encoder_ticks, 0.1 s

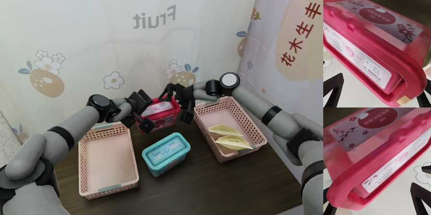R joints -43 35 -31 -84 -62 -48 -28, 583 -73 214, 43 60 -68, 1 75 67, 89. L joints -76 32 -79 -72 -27 -23 -23, 570 40 212, 43 -47 -77, -26 76 -60, 90. Camera 32 109 831, 64 -18 -75, -27 -96 0
1558,2448,1692,1096,1348,1498,1733,89,1187,2407,1152,1233,1737,1781,1789,90

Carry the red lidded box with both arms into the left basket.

1551,2404,1671,1087,1369,1519,1698,90,1178,2451,1132,1204,1721,1795,1823,90
